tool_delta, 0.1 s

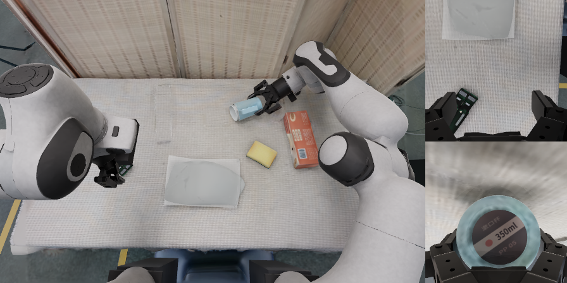R 170 809 519, -79 54 -30, 35 0 -94, 66. L -232 555 178, 2 100 -3, -2 -3 -100, 73. Camera 852, 0 92 40, 100 0 0

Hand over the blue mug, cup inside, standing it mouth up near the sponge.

R453512485498478499460 L529466503504521487467
